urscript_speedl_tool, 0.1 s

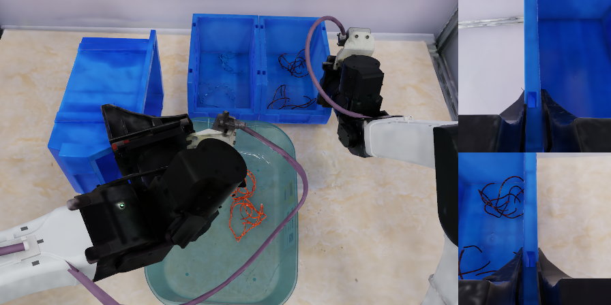R 230 640 543, -1 36 93, 100 5 -1, 10. L -139 425 294, -38 8 92, 1 100 -9, 11. Camera 725, 3 87 49, 100 -3 0

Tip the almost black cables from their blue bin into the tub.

speedl(in_tool([0.004, 0.014, 0.006, -0.03, 0.01, 0.00]), a=5) # right
rq_move(255) # right
speedl(in_tool([-0.066, 0.010, 0.109, -0.17, -0.03, -0.59]), a=5) # left
rq_move(255) # left
